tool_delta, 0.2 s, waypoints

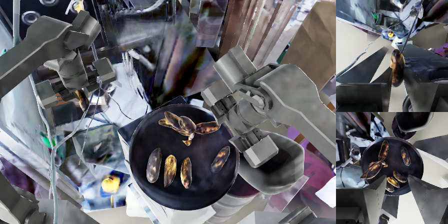R 130 629 279, -16 98 14, 55 21 -81, 39. L -222 690 402, -6 100 3, 88 4 48, 17. Camera 810, 0 89 46, 100 0 0

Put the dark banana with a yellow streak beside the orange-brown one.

R501502505500500499501 L500500500500500500499
